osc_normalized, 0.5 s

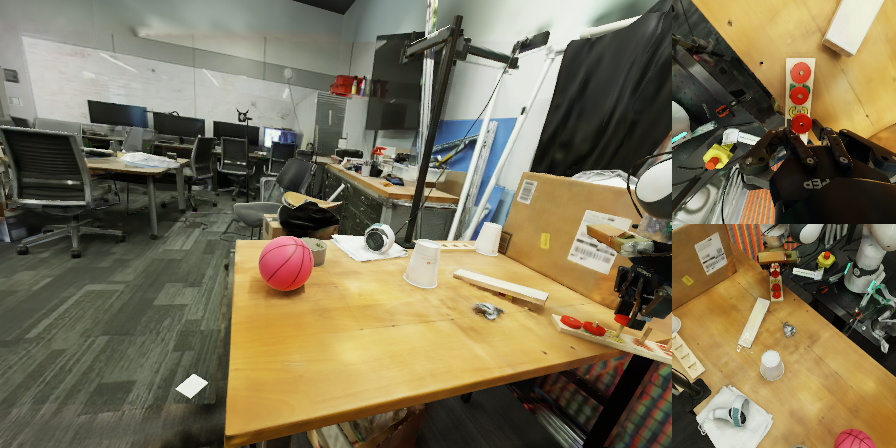R 368 -213 62, 0 0 -100, 80 -60 0, 36. Camera 91 535 330, 91 -30 -29, -28 -95 13

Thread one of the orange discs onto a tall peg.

[-0.001, 0.001, 0.003, 0.000, 0.000, 0.000, 1.00]
